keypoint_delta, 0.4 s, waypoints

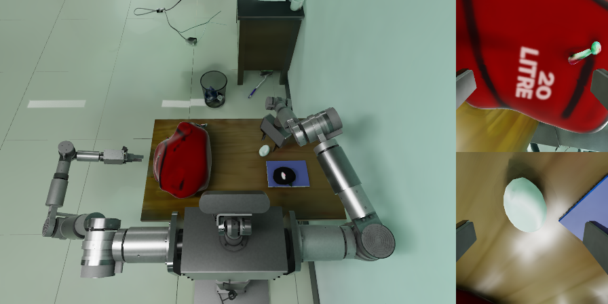R 206 1247 723, -15 99 -6, 63 4 -78, 75. L -427 1187 609, 92 36 13, 38 -88 -27, 80. Camera 1344, 0 88 48, 100 0 0

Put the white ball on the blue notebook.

R486554503484497488518502510 L500500500
